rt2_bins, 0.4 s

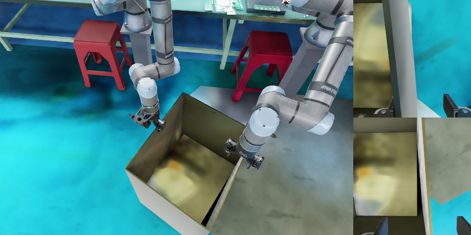R -690 -59 690, 2 2 -100, -48 -87 -3, 87. L -488 325 548, -1 -3 -100, 48 88 -3, 62. Camera -1091 153 1555, 56 5 -83, 11 -99 1

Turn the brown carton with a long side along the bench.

0 128 128 128 128 128 128 1 128 128 128 128 128 128 191
